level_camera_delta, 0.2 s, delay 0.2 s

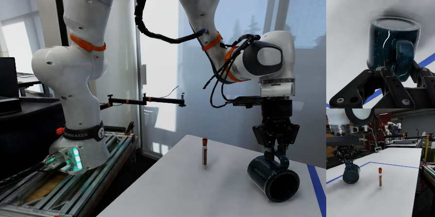R 329 277 436, 3 97 -25, 98 2 19, 34. Camera 399, 0 30 96, 100 0 0

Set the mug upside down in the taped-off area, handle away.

R488504507447502489500
